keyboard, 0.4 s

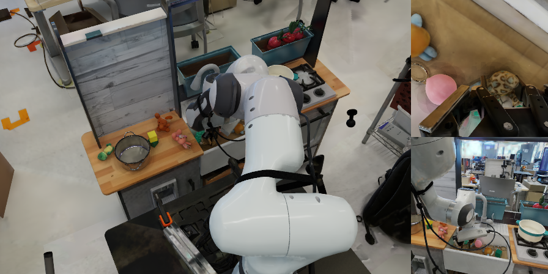R 31 1207 918, 0 100 0, -51 0 -86, 38. Camera 1140, 0 79 61, 100 0 0

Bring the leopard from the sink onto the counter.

> a26 r93 s23 i2 e3 j1 x38
